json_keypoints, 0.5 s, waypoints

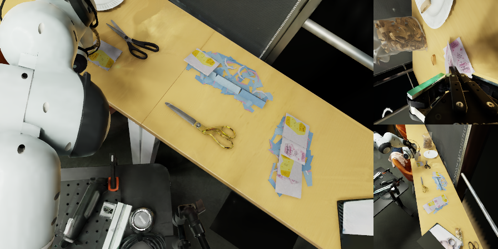R 817 106 53, 80 41 -44, -50 2 -87, 2. Camera 156 -197 852, 34 -16 -93, -5 -99 15
{"arm": {"points": [721.1, 57.0, 105.8, 822.1, 106.3, 62.1, 811.2, 106.7, 43.0]}}

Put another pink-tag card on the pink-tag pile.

{"arm": {"points": [728.4, 59.2, 98.1, 836.4, 109.0, 68.8, 813.3, 110.3, 26.1]}}
